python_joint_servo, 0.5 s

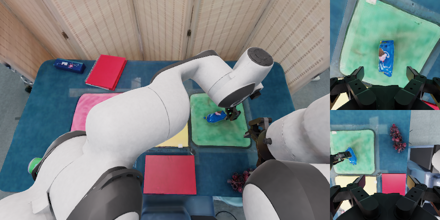R joints 0 -41 1 -153 -1 113 46, 337 -250 325, 4 -2 -100, -100 -1 -4, 85. L joints -22 55 -32 -69 29 116 -32, 562 -261 114, 0 0 -100, -93 -38 0, 85. Camera 264 -34 761, 40 3 -91, 3 -100 -2
right.servo_j([0.005, -0.723, 0.011, -2.663, -0.016, 1.975, 0.798])
right.gripper.move(0.085)
left.servo_j([-0.383, 0.958, -0.551, -1.196, 0.499, 2.026, -0.562])
left.gripper.move(0.085)

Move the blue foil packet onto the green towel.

left.servo_j([-0.378, 0.948, -0.557, -1.199, 0.491, 2.016, -0.557])
